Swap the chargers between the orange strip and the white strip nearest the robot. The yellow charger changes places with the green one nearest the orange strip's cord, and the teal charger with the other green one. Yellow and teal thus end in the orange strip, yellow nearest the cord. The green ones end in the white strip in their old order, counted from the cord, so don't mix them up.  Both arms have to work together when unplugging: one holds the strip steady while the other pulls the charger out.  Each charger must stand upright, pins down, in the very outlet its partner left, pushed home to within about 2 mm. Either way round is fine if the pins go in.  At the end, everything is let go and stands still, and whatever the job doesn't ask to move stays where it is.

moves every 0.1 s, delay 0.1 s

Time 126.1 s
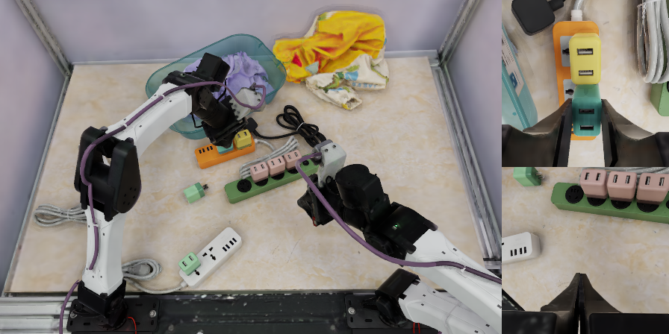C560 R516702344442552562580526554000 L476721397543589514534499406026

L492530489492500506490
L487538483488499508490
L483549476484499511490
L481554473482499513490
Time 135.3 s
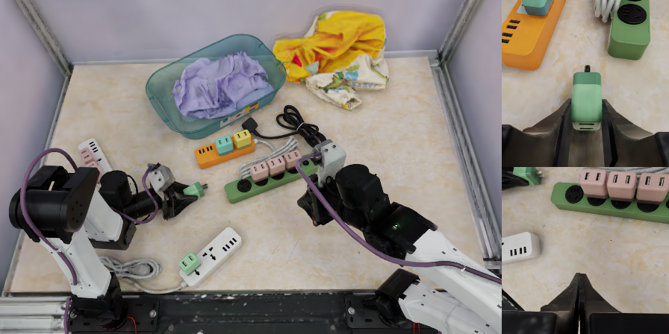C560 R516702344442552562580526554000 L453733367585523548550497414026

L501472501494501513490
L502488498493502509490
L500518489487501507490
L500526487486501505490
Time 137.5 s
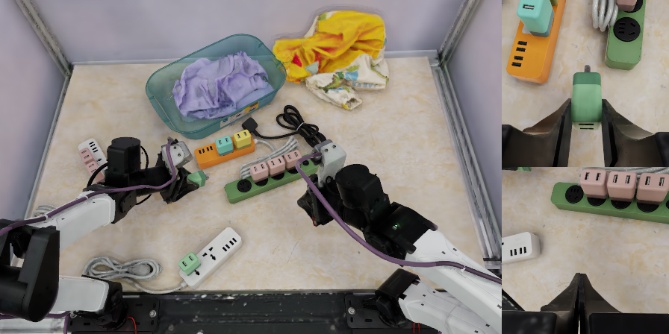C560 R516702344442552562580526554000 L457720368575550543549501413026

L490509473478493528490
L490504473479493528490
L490501473480492528490
L490503471479491529490
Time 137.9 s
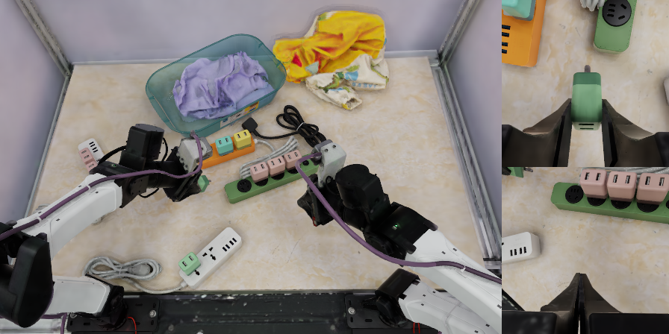C560 R516702344442552562580526554000 L458717364560572535550501413026

L489503467478490529490
L489501465478490529490
L489498463479489528490
L490496461479489528490
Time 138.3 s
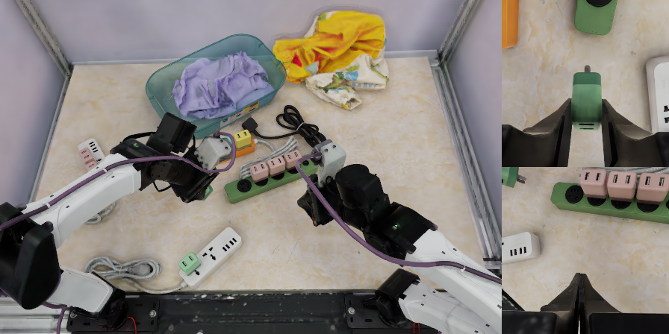C560 R516702344442552562580526554000 L461715358540589524552500415026

L490494458479488529490
L491492456479488529490
L492490451479487529490
L492488447479487529490
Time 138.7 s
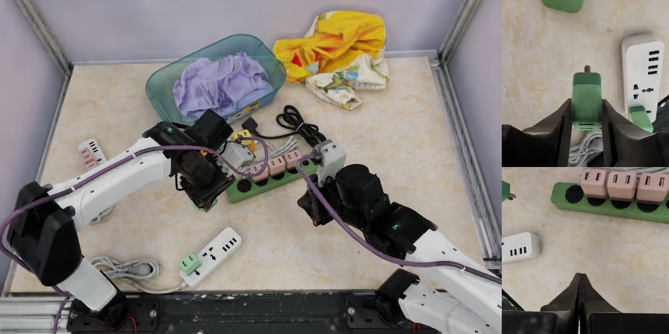C560 R516702344442552562580526554000 L465712349518598510556498417026

L492490444480485527490
L492491444482484525490
L489494452485485522490
L486503466490488517490
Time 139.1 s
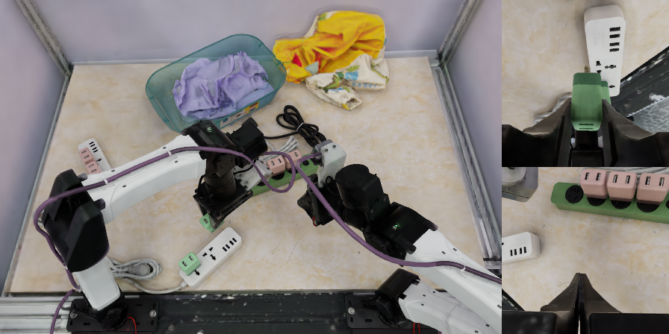C560 R516702344442552562580526554000 L469710336499600495563496422026

L484511479494491512490
L484513487496493509490
L484517489497495508490
L487517492498496506490
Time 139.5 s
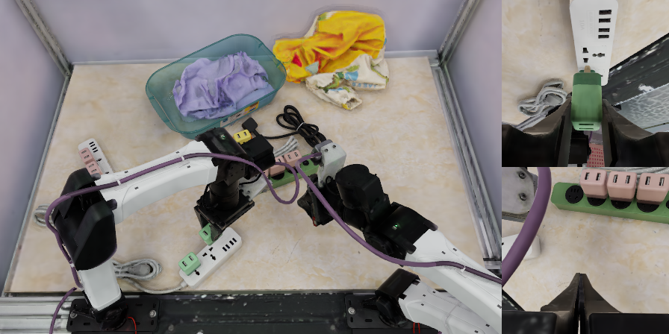C560 R516702344442552562580526554000 L468712331492599490567498426026

L489517493498497505490
L489515493498497505490
L489514494498497505490
L489513493498498505490
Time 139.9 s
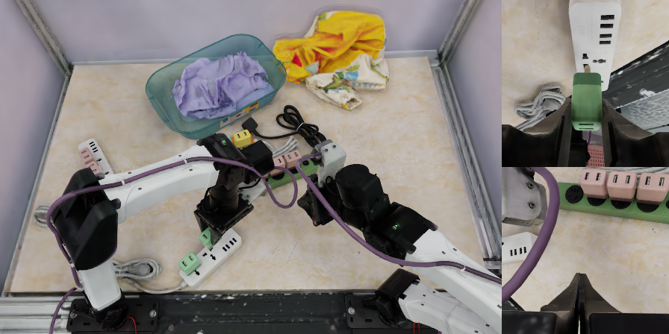C560 R516702344442552562580526554000 L468716330491599489568498427026

L488514492498498505490
L487513491498498505490
L487510492498498505490
L488507492498498505490
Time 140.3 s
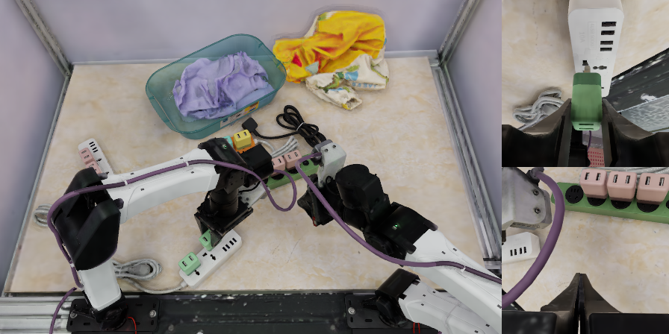C560 R516702344442552562580526554000 L467719330491599489568498427026

L489504493498498505490
L489503493498498505490
L488503492498498505490
L488503492498498505490
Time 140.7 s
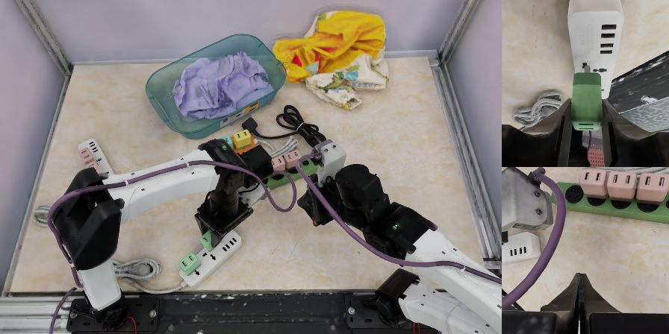C560 R516702344442552562580526554000 L467719330491599489568498427026

L489502493498498505490
L492500495499498504490
L495498497
L495498497
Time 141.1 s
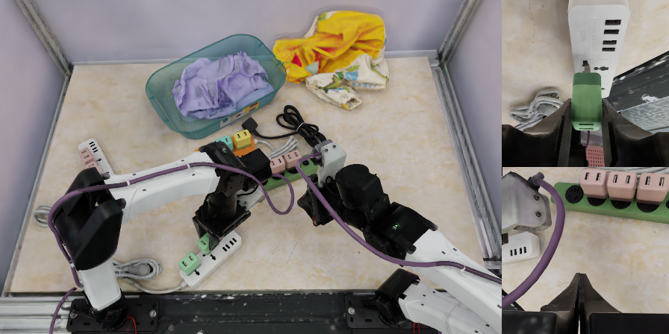C560 R516702344442552562580526554000 L466720328489599488569499428026

L495498498
L496499499
L498499499
hold
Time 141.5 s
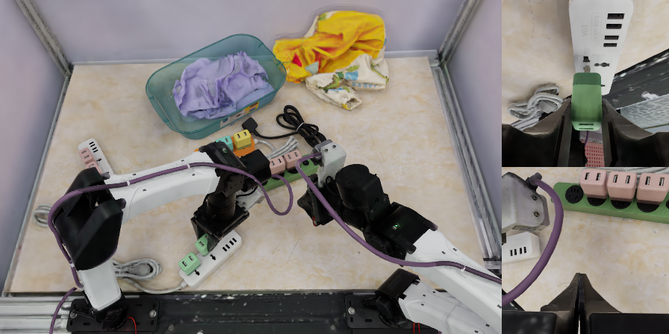C560 R516702344442552562580526554000 L465720328487598487570500429026

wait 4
L500503501499500500490
L500506500498500502490
L500507500
L499509500498500503490
L499511499497500504490
L498512499497500504490
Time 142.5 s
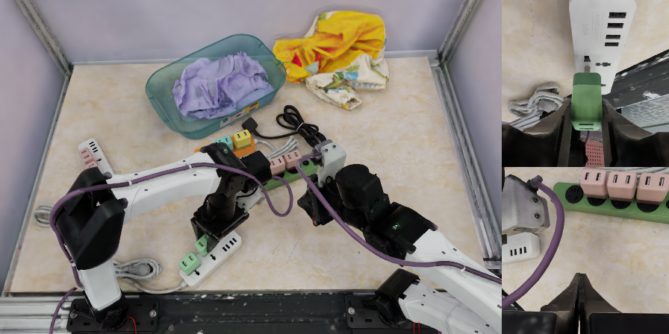C560 R516702344442552562580526554000 L464721327486598486570500429026

L498513499496500505490
L499511499497500504490
L499508500498500502490
L500505500
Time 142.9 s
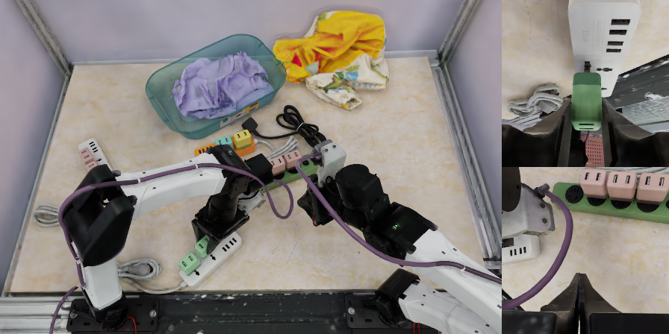C560 R516702344442552562580526554000 L464723327482597484570501428026

L500504500
L500504500
L500504501
L500504501
L500504501
L500504501
L500503501
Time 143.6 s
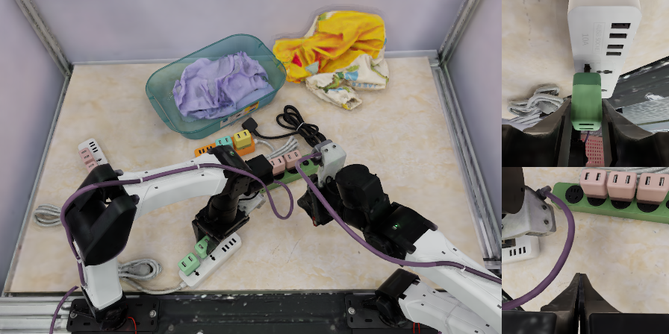C560 R516702344442552562580526554000 L464723327482597484570501428026

L501501501
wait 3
L502508502501500499490
L503515503502500498490
L503516503503500498490
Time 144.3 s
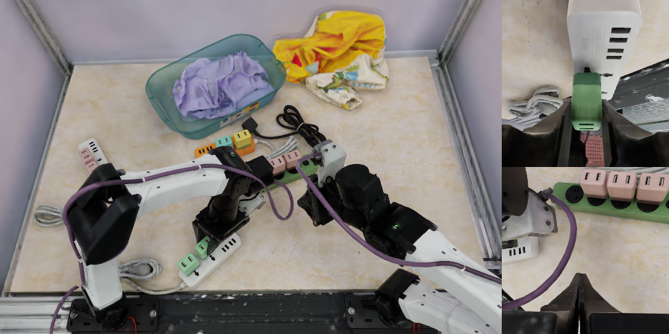C560 R516702344442552562580526554000 L464724327481597483570501428026

L505517504503500497490
L505520505504500496490
L504517505504500497490
L504515504503500497490
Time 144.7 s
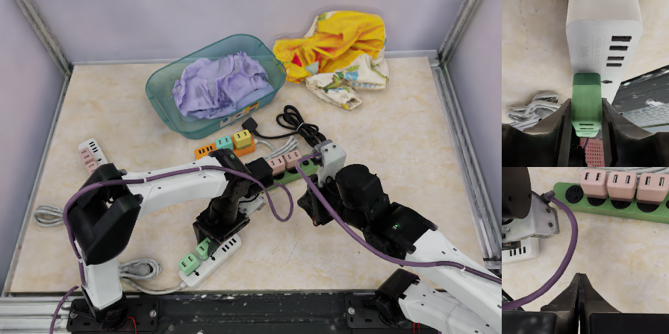C560 R516702344442552562580526554000 L464726327482597484570501428026

L504515504503500498490
L503511504501500499490
L501506502500500501490
L500503501499500502490
L499500499498500503490
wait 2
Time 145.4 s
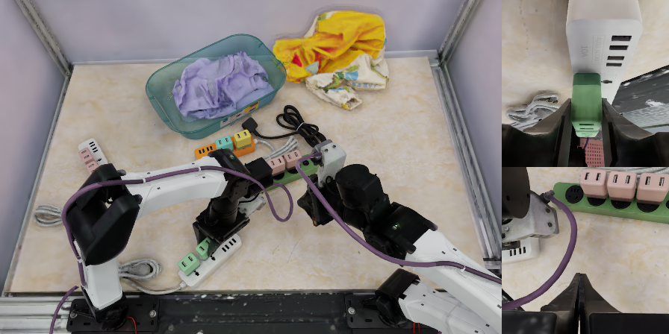C560 R516702344442552562580526554000 L464726327483597484570501428026

hold
hold
hold
hold
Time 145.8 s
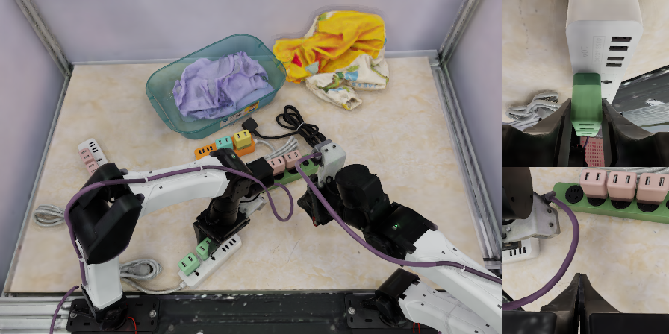C560 R516702344442552562580526554000 L464726327482597483570501428026

hold
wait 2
L499500500500500500521
L499500500500500500521
L499500500500500500520
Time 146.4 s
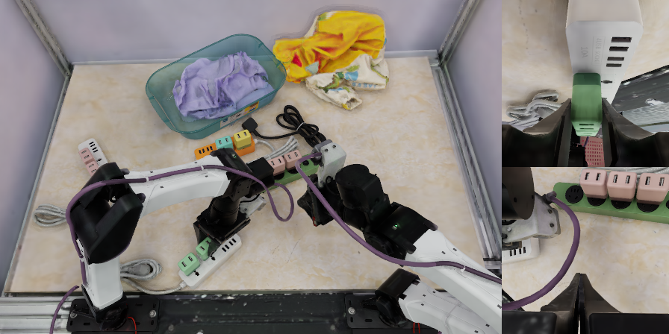C560 R516702344442552562580526554000 L464727327481597483570501428035

hold
L501497500
L501497500
L501497500
L500483501
L500468501
L500454501
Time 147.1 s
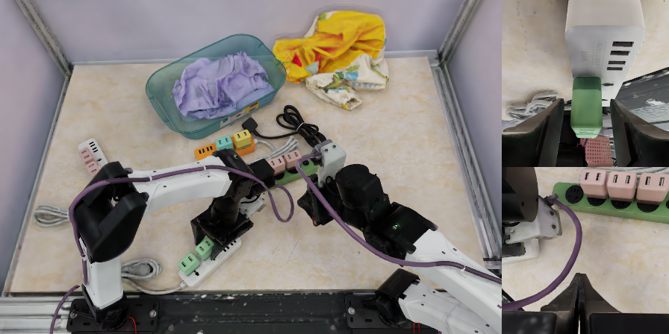C560 R516702344442552562580526554000 L463727327480596482570501428046

L502444501
L493444502505500495500
L483448501507501493500
L473459503510501489507
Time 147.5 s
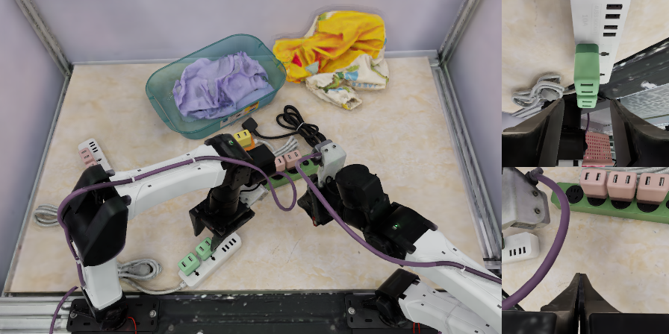C560 R516702344442552562580526554000 L465716328483597484570501428046

L468469507513501487507
L474484506510501491505
L481492508511502491500
L488496512511503490500
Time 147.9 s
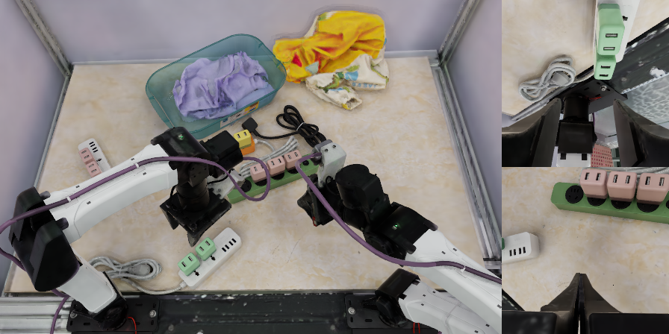C560 R516702344442552562580526554000 L455704328495600494572499430052

L487497511511503490500
L493495512510502491500
L496494512510502491507
L499496512508503492507
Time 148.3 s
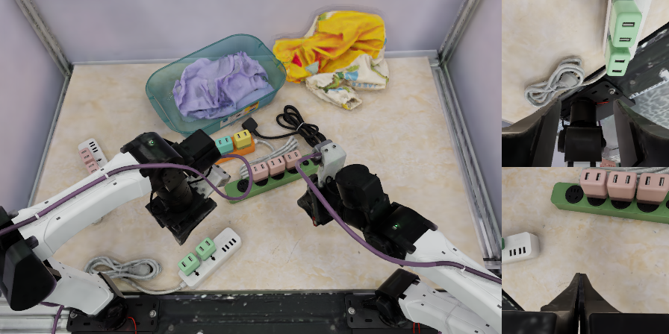C560 R516702344442552562580526554000 L450703329503600501571499430053

L496498511508502493505
L496496511508502493500
L497495510508502492500
L498495510508502492500
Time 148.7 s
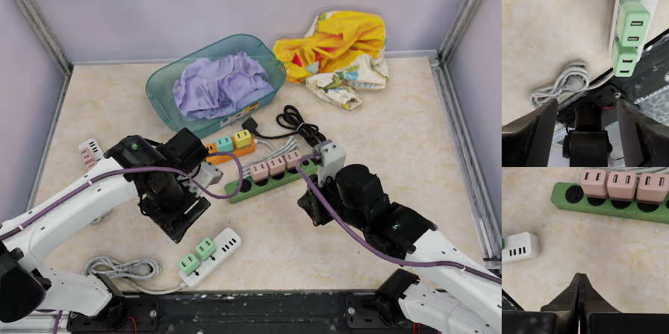C560 R516702344442552562580526554000 L447702330507600506571499429059

L500497509507502493500
L503498508506502495500
L505499508504502496500
L506499508503502496500
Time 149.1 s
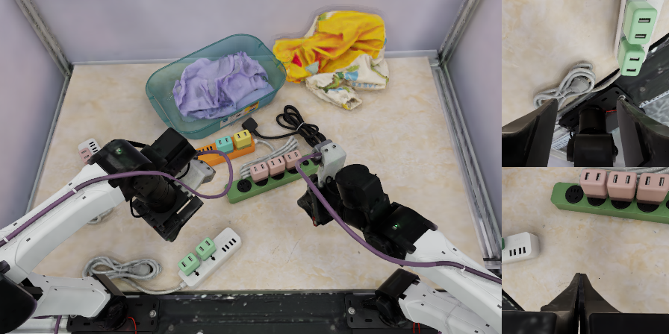C560 R516702344442552562580526554000 L445701331511599510571500429059

L506499507503502497500
L506499507503502497500
L506499505503501497500
L505499504502501497500
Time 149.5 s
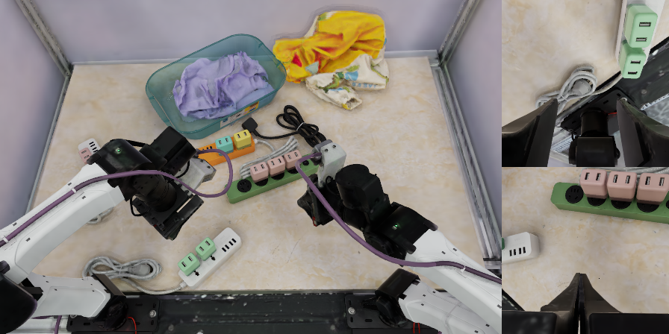C560 R516702344442552562580526554000 L446701332512599512570500428059

L503500502
hold
hold
hold
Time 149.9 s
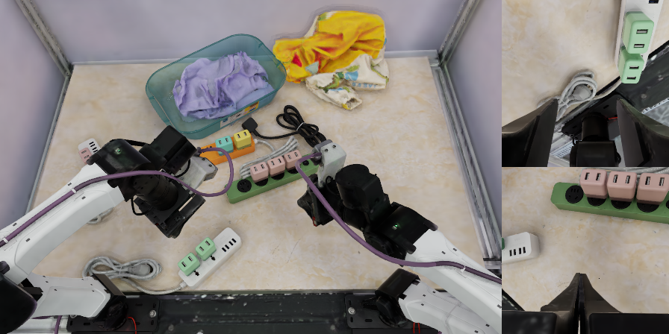C560 R516702344442552562580526554000 L447701333514598513569500428059

hold
hold
hold
hold
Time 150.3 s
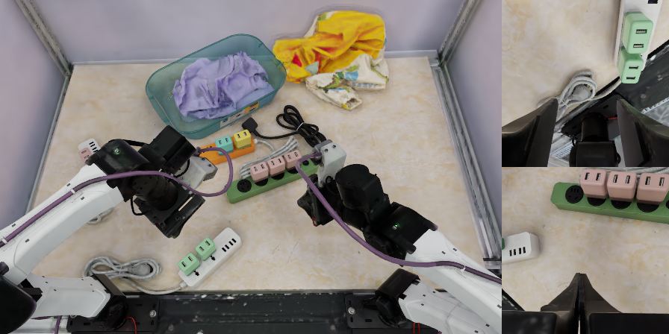C560 R516702344442552562580526554000 L447701333515598513569499428059

hold
hold
hold
hold
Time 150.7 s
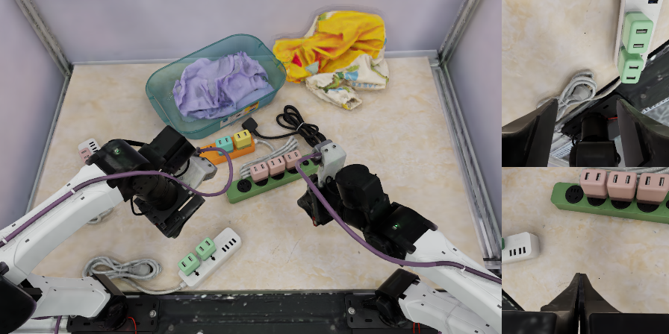C560 R516702344442552562580526554000 L447701333515598513569499428059

hold
hold
hold
hold
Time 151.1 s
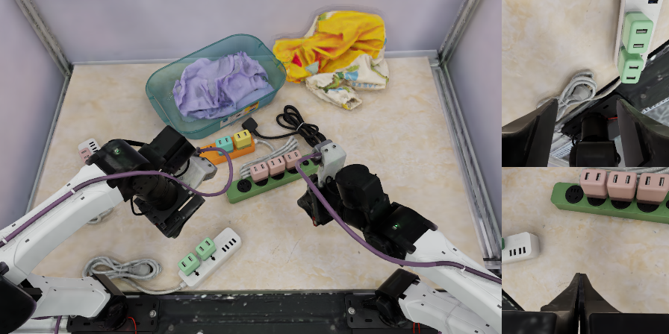C560 R516702344442552562580526554000 L447701333515598513569499428059

done
